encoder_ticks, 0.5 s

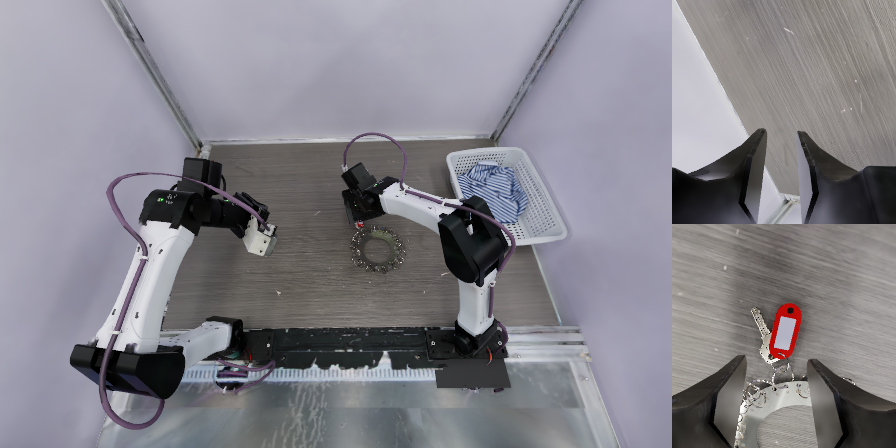R joints 37 115 84 -31 10 18, 373 -42 49, 47 14 -87, 30 -96 0, 46. L joints -8 67 75 -69 31 114, 266 206 252, 32 -57 -75, -65 44 -62, 24. Camera -112 15 856, 49 2 -87, 0 -100 -3
2474,3357,3002,1694,2166,2250,46,1958,2814,2899,1258,2403,3347,24

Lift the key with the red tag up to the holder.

2474,3377,2963,1750,2164,2248,46,1958,2814,2899,1258,2403,3347,24
